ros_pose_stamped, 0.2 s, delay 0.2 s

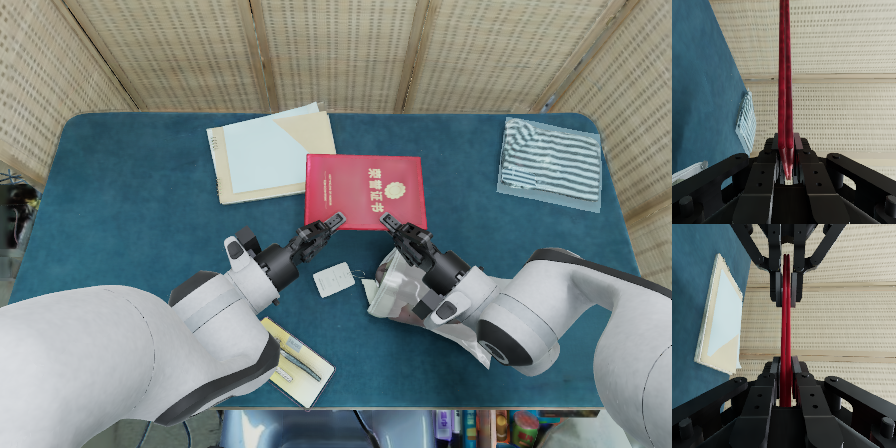R 544 -61 196, 64 77 -4, 3 3 100, 10. L 534 39 195, 72 -70 -3, 2 -2 100, 10. Camera 270 15 871, 36 3 -93, 11 -99 1
right_pose: {position: {x: 0.5440, y: -0.0612, z: 0.1958}, orientation: {x: 0.245, y: 0.677, z: 0.654, w: 0.233}}
right_gripper: {position: 0.0099}
left_pose: {position: {x: 0.5343, y: 0.0394, z: 0.1950}, orientation: {x: 0.662, y: 0.280, z: 0.272, w: 0.640}}
left_gripper: {position: 0.0097}

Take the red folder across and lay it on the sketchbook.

right_pose: {position: {x: 0.5440, y: -0.0610, z: 0.1962}, orientation: {x: 0.241, y: 0.678, z: 0.656, w: 0.229}}
right_gripper: {position: 0.0350}
left_pose: {position: {x: 0.5341, y: 0.0390, z: 0.1938}, orientation: {x: 0.664, y: 0.280, z: 0.271, w: 0.638}}
left_gripper: {position: 0.0001}
